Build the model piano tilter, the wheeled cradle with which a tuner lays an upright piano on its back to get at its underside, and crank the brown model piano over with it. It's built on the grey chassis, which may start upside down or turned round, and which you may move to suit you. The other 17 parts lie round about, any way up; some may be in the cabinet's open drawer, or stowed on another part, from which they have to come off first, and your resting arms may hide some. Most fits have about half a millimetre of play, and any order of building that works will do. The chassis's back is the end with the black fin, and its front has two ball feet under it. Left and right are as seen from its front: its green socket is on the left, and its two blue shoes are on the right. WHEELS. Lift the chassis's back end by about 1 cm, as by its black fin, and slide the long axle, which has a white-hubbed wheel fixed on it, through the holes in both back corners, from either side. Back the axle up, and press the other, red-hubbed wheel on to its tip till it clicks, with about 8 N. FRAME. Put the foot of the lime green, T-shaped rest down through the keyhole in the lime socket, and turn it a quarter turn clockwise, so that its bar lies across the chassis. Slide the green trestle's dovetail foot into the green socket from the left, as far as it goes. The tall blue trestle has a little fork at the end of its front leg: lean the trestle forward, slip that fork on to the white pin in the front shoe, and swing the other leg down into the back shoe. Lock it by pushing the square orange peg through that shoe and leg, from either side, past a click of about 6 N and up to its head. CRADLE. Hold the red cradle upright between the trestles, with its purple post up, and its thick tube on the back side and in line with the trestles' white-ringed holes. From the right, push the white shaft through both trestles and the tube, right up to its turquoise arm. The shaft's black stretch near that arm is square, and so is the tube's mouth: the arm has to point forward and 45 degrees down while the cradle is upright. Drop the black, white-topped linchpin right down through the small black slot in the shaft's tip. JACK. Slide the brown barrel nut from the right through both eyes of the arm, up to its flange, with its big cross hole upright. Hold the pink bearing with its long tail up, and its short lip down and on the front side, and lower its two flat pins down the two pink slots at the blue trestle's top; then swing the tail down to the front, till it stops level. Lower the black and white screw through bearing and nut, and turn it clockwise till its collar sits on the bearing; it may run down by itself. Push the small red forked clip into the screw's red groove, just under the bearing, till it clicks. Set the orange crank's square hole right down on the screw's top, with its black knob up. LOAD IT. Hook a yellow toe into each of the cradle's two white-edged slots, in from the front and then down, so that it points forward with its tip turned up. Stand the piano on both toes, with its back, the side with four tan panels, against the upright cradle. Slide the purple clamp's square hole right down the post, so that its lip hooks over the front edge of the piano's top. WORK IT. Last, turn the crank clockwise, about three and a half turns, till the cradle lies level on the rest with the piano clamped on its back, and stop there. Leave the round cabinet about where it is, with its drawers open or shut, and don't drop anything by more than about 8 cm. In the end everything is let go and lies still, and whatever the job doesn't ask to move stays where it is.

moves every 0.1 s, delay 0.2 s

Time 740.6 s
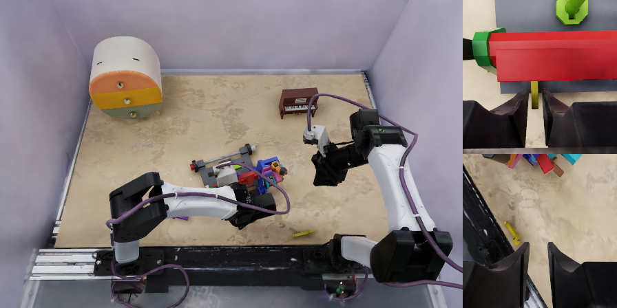C561 R558698338443581512548520586022 L496730338479574564593496535017

R551502498495537492500 L511452488493509498500
R552503497493539491500 L518444485486516497500
R553505496493540492500 L528439482481528496515
R554505497492540492500 L533440479479538495515
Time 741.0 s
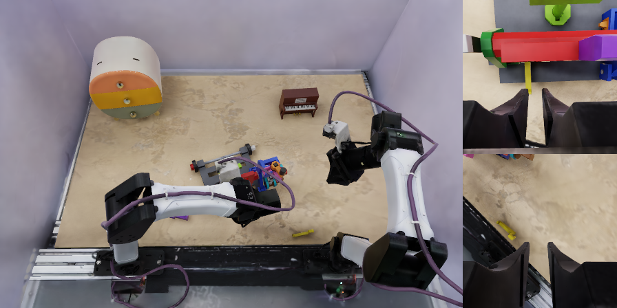C561 R569697340452584526572520567022 L500719337484576563594492533017

R551504498494537492500 L534453476481546495512
R548503499495534493500 L534465477484550494500
R539502500496527493500 L536480479490553492500
R534501502497523494500 L542486481495554487500
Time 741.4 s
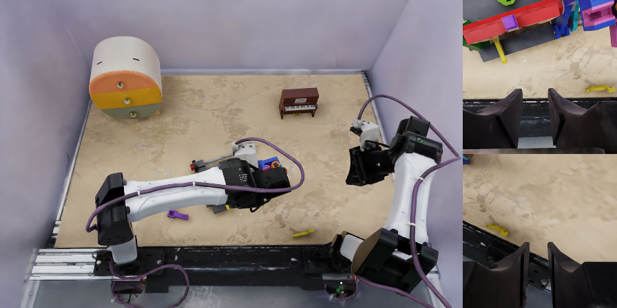C561 R584698340470589535593519530022 L513699330513587548599486500031

R523500503498515495500 L548493484500555482500
R517500503499509496500 L549500485505554478500
R512498504500505496500 L550513487510553477500
R511498504501504496500 L552519489513552474500
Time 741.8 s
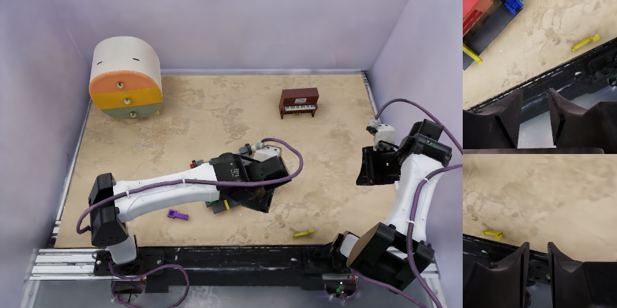C561 R589699340478591536597518514022 L523697323540587529586475456031

R510497504501503496500 L556525491517551471500
R510497504501503496500 L558526492520550467500
R509498503501503496500 L558528493524548464500
R506499502501502497500 L559530493526546462500
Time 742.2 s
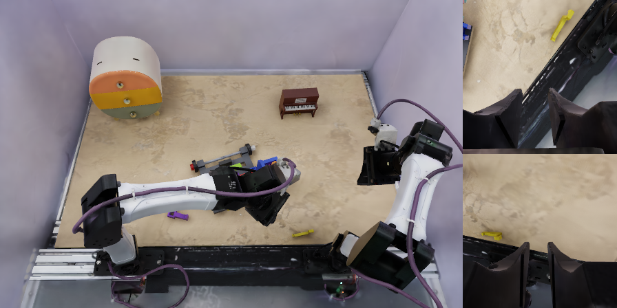C561 R590699340480591537598517513022 L531710317562578511554469422031

R503500501 L556530495526541464500
L551529496525536466500
L543518497522529469500
L537507498520524471500
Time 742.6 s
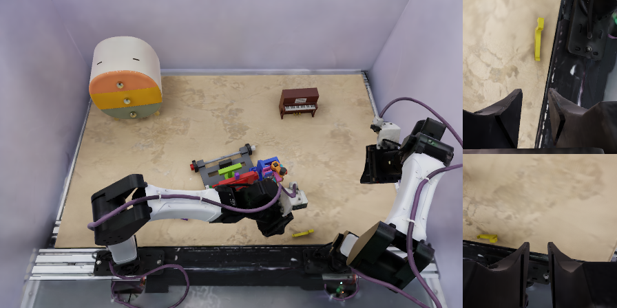C561 R592699341483591538598514511022 L540723314578563497518474405031

L529498499516519475500
L523496499513515479500
L515496500510511484500
L509497500507507489500
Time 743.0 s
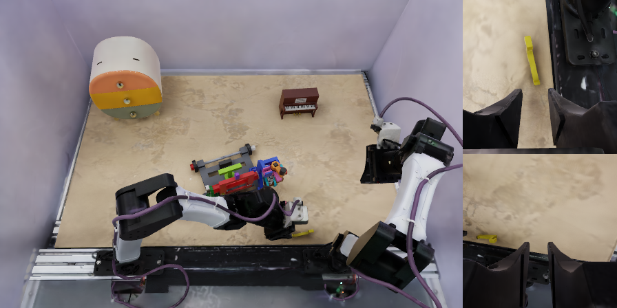C561 R592699341483591538598514511022 L548730313586549488494487401031

L505498500505505492500
L503499500503504493500
L502500500503504494500
L502501499502504495500
